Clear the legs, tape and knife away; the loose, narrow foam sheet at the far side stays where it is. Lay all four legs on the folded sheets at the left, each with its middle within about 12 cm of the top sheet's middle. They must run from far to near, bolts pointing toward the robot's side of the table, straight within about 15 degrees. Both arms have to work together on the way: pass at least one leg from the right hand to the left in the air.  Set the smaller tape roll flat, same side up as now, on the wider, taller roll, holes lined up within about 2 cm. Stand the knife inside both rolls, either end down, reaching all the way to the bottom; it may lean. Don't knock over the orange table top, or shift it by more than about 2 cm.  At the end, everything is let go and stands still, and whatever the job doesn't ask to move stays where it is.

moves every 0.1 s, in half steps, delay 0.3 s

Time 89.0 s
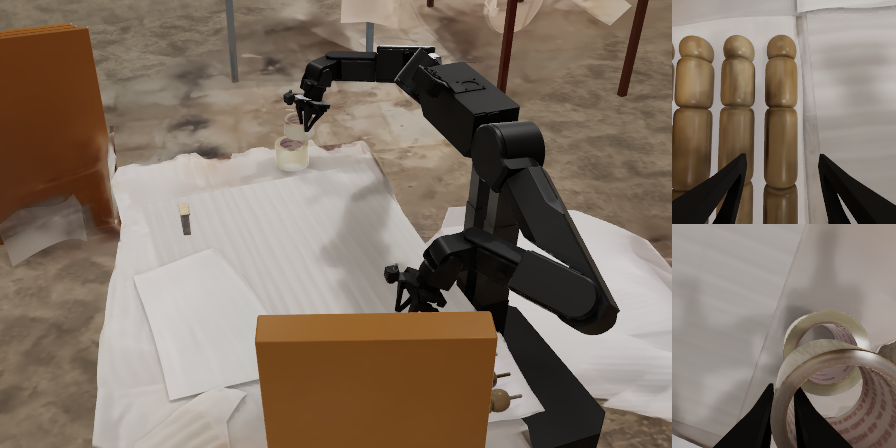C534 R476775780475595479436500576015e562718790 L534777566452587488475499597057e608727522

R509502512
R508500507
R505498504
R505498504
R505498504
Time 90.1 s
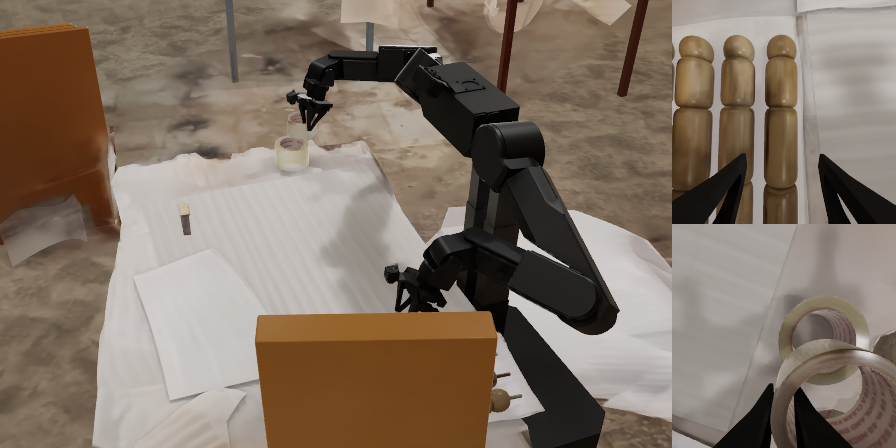C534 R478776783476595480436500577015e563718790 L534777566452587488475499597057e608727522

R482508491
R467514484
R462516480
R454502481
R465496490
R476502496
R481508500
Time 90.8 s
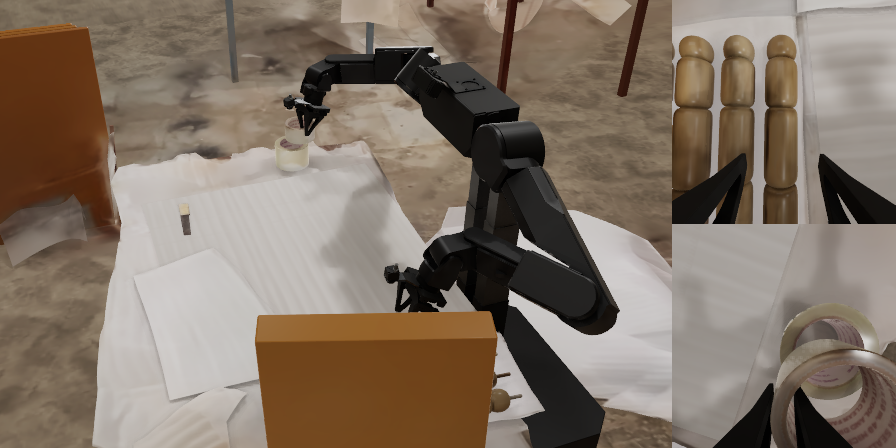C534 R475779780476595479437501577015e560718790 L534777566452587488475499597057e608727522

R480508497
R480506497
R480504497
R480506497
R485508499
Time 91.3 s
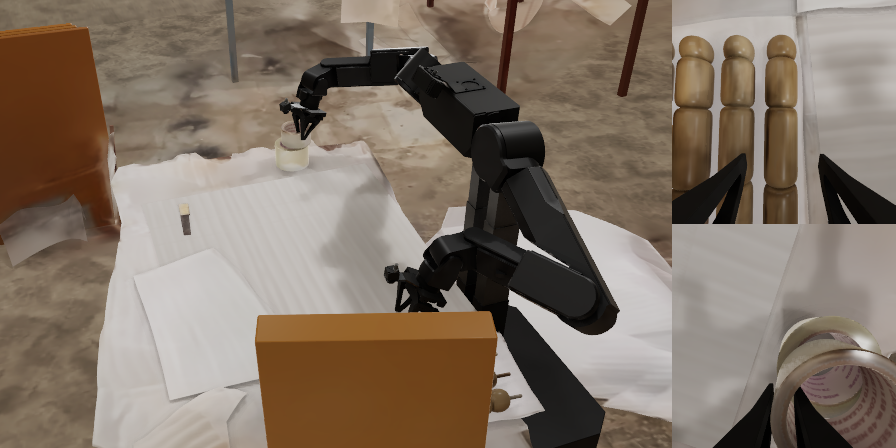C534 R473782779476595479436501577015e557719790 L534777566452587488475499597057e608727522

R491508501
R495508502
R495508502
R497508503
R497508503
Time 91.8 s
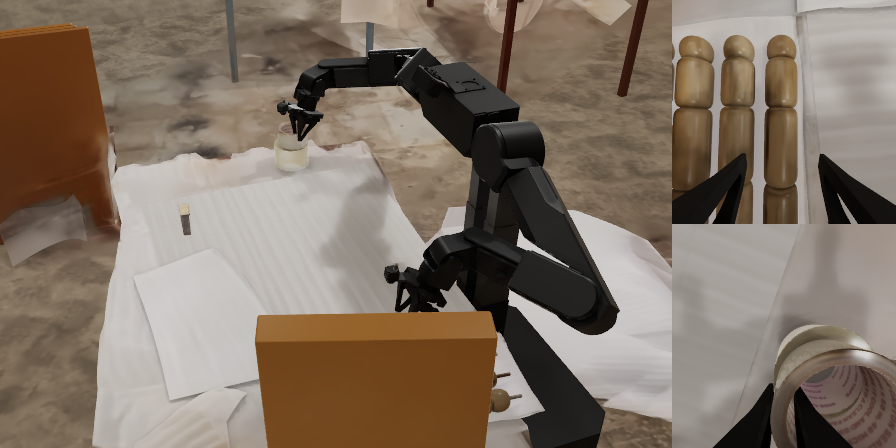C534 R470783778475595479436500577015e555719790 L534777566452587488475499597057e608727522

R497508503
R497508503
R497508503
R497508503
R497508503
R497508503
R497508503
R497508503
R497508503501500498540
R497508503501500498540
R497506503503500499540
R489492500501500503540
R492492497499498502540
R492492497499498502531
R494494500502500501514
R496496501
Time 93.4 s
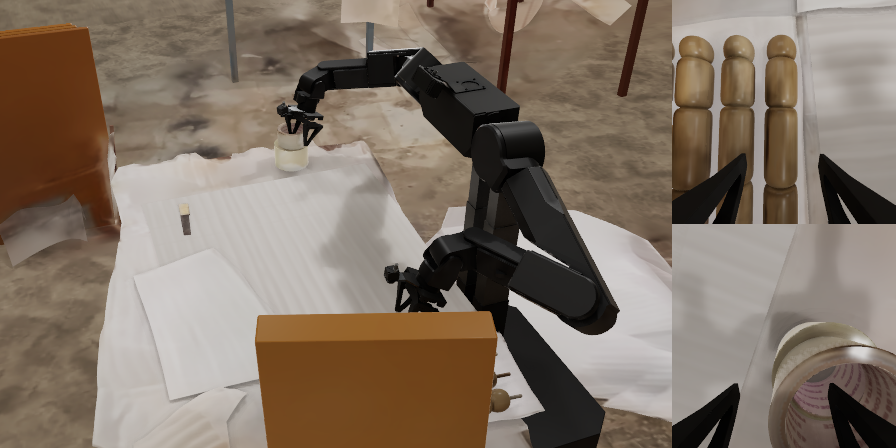C534 R471785779476595480436500577077e555719790 L534777566452587488475499597057e608727522

hold
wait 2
R501454498
R501410498
R476418479500496506500
R459456460498496506500
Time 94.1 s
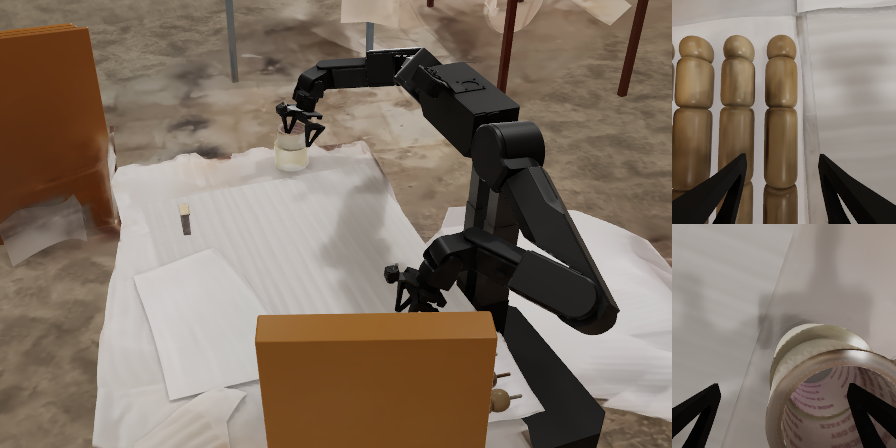C534 R470783779477595480436500577098e554718790 L534777566452587488475499597057e608727522

R466482454497496503500
R459494449496494505500
R452508445496496505500
R450514444497496503500
R452516445497494503500
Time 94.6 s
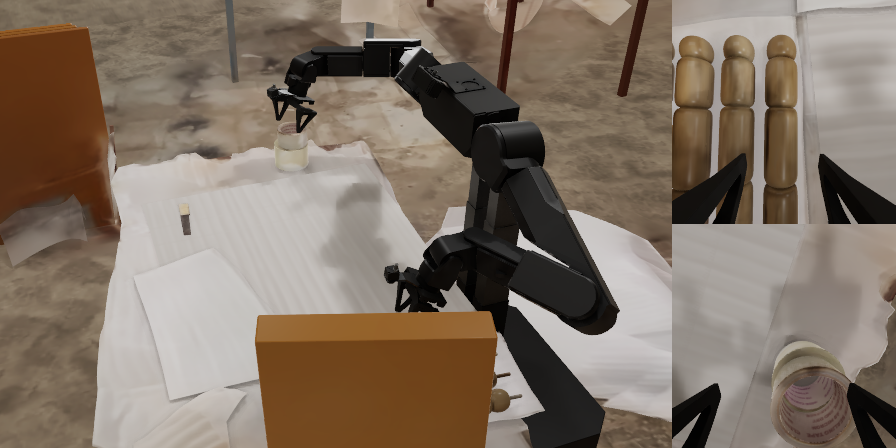C534 R462769774472594479437499577098e550713791 L534777566452587488475499597057e608727522

R453520447497494503500
R454522450497496501500
R454524456497498501500
R455526460499498502500
R455528465500500500500e459546483
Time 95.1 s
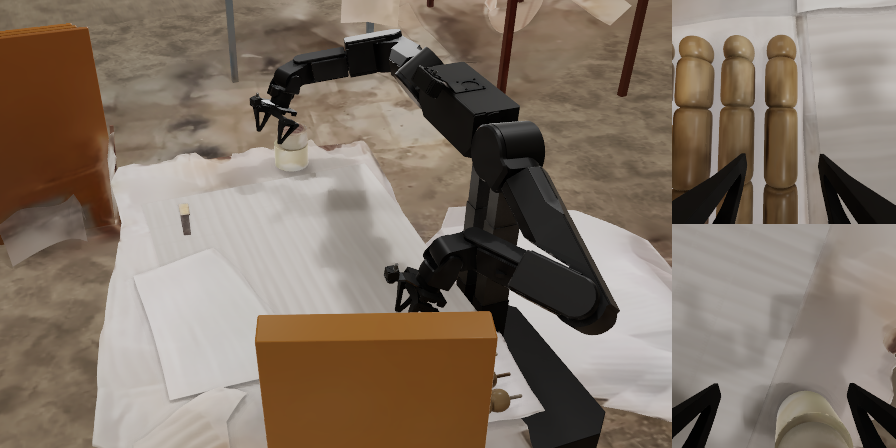C534 R448772760467591473435499576098e536707790 L534777566452587488475499597057e608727522

R449526458495502502500e481606483
R446538443487502506500
R454544443491500501500
R452540445491502501500
R444530442490500505500
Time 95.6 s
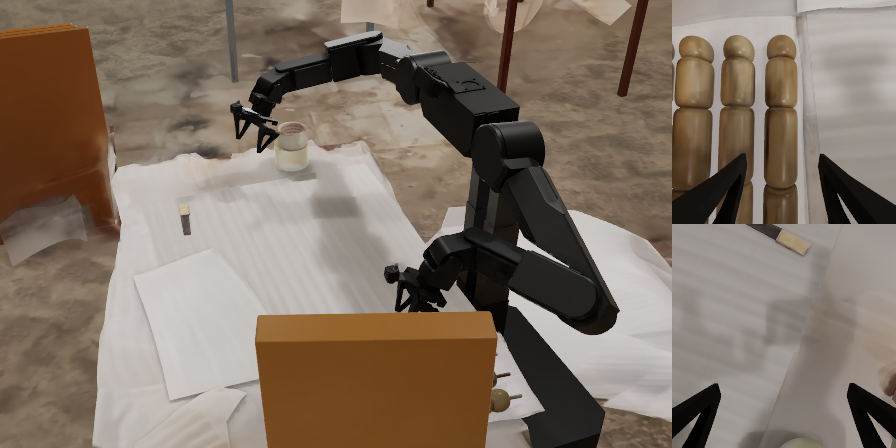C534 R435774750463589472434497575098e523709785 L534777566452587488475499597057e608727522

R450536444492500504500
R450538444493502502500
R451538440491500501500
R449536441491500501500
R449538441493500502500
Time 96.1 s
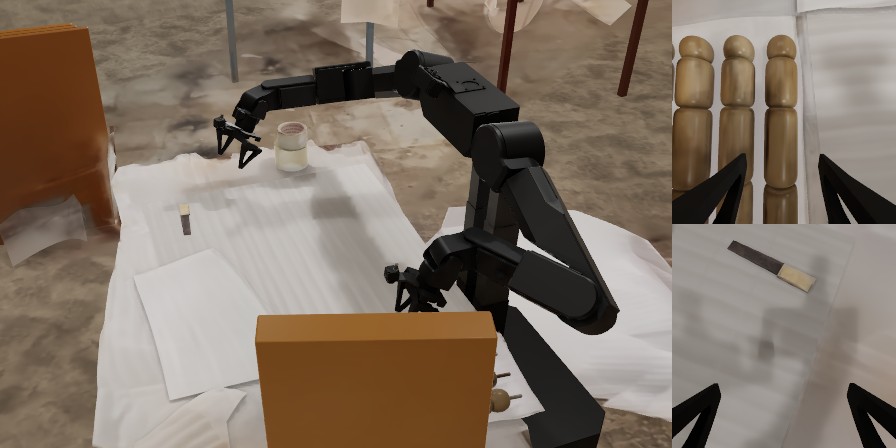C534 R423779740460586469434497575098e515725778 L534777566452587488475499597057e608727522

R449538439493498502500
R452536438491498501500
R449536439493500502500
R451538442493500502500
R455536441494500500500
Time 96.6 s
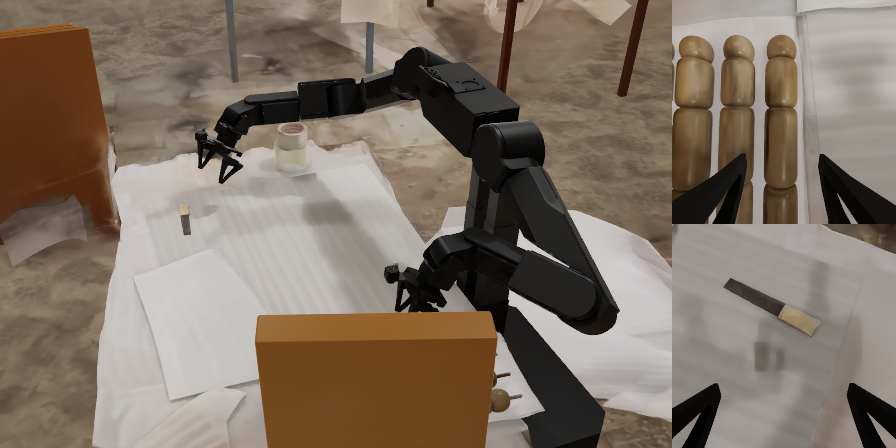C534 R410785728456583465434497575098e504734767 L534777566452587488475499597057e608727522

R472530458
R479528463496500499500
R480526465
R481526459494498498500
R483522458
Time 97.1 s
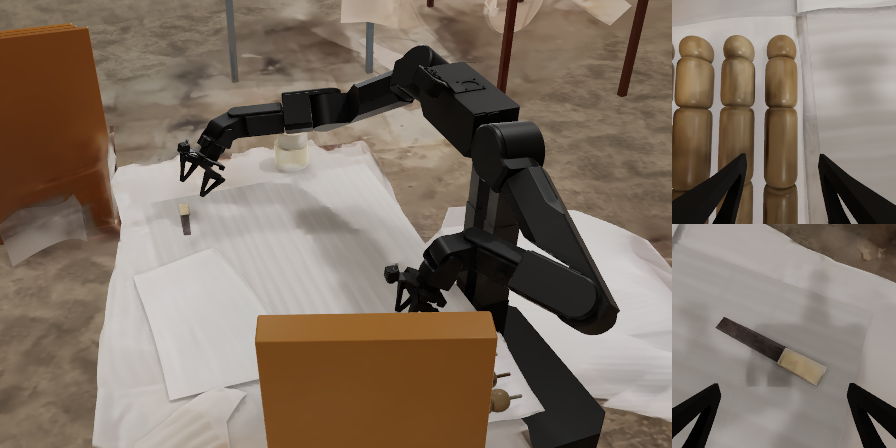C534 R397789718452579462434497575098e493737755 L534777566452587488475499597057e608727522

R487522470
R493520472
R494518470498498499500
R494518470
R494518468
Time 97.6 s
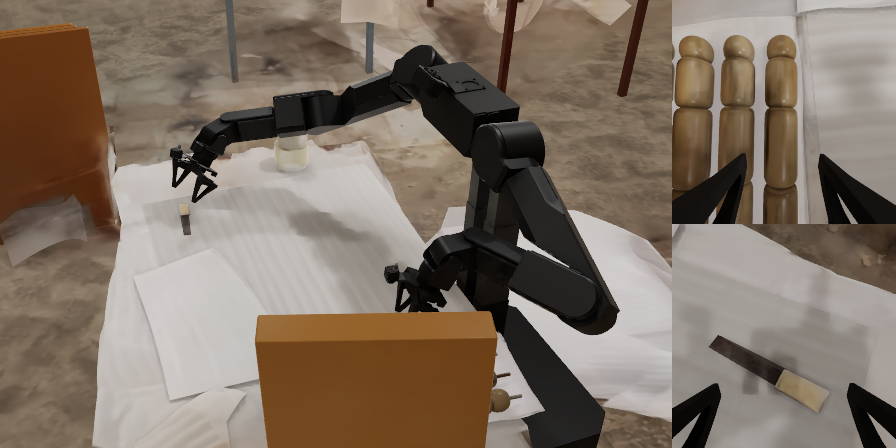C534 R392791714452578460435498576098e488736749 L534777566452587488475499597057e608727522

R494518470
R497514471
R504514478
R505514480
R505514480
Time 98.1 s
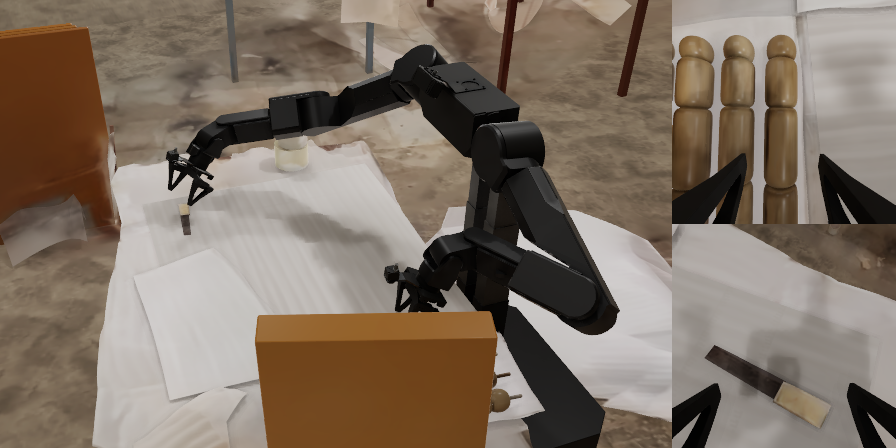C534 R390792712451577460435498576098e486736746 L534777566452587488475499597057e608727522

R505514480
R506512479
R505508480
R503506491
R502504494
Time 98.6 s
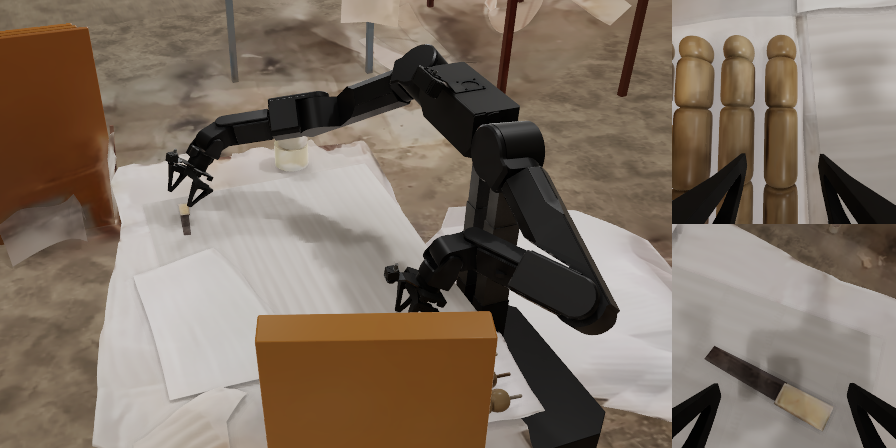C534 R390793712451577460435498576098e485736746 L534777566452587488475499597057e608727522

R501504496
hold
hold
hold
hold
